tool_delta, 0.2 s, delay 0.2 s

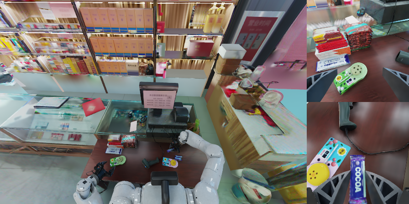R 182 1211 497, -51 84 -17, -31 1 95, 24. L -361 1075 318, 31 59 75, 93 -1 -38, 90. Camera 1290, 0 72 70, 100 0 0

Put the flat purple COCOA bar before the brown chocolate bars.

R608528526482501525476
